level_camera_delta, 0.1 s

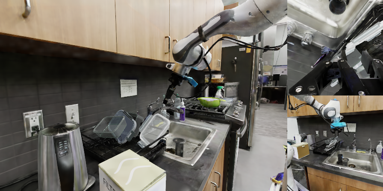R 121 133 778, -40 90 16, -20 9 -98, 32. Camera 401, 0 12 99, 100 2 0

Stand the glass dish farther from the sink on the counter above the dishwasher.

R435503454507508488499
